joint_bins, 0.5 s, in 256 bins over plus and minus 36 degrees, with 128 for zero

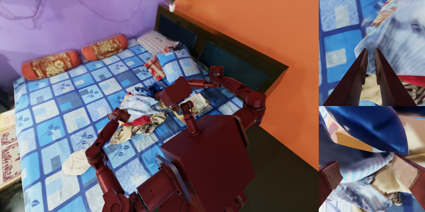R joints 24 70 3 -49 85 39 43, 635 -218 91, 44 37 -82, -17 -86 -48, 65. L joints -32 87 4 -55 -59 56 -47, 651 148 133, 49 -15 -86, -27 -96 2, 10. Camera -87 306 1127, 50 -38 -78, -59 -81 1

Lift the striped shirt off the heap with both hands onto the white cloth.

126 128 129 130 128 126 125 218 128 128 128 128 128 128 128 0
